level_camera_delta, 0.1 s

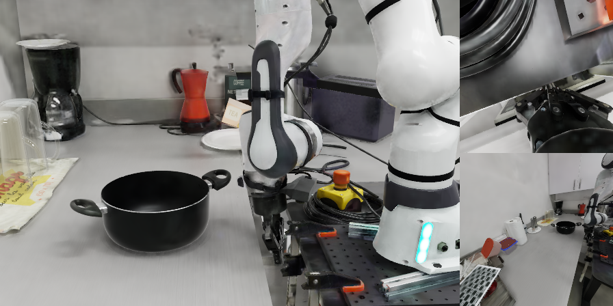R 108 617 1069, 16 97 -18, -29 -13 -95, 0. Camera 577, 0 32 95, 100 0 0

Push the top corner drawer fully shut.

R497504519504501500501
